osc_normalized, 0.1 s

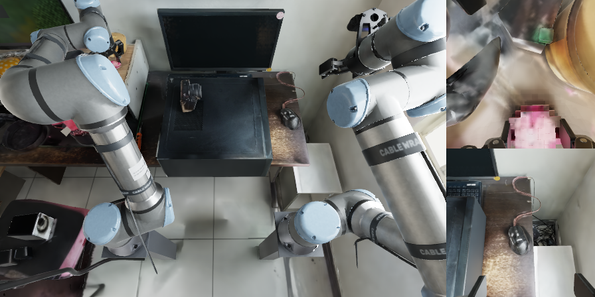R 379 -382 431, 49 -1 -87, -1 -100 1, 88. L 703 453 200, 15 15 -98, 70 -71 0, 53. Camera -143 -40 926, 49 0 -87, -1 -100 0

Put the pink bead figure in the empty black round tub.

[0.000, 0.000, 0.000, 0.000, 0.000, 0.000, -1.00, 0.007, 0.002, 0.004, 0.002, -0.006, 0.002, 0.71]
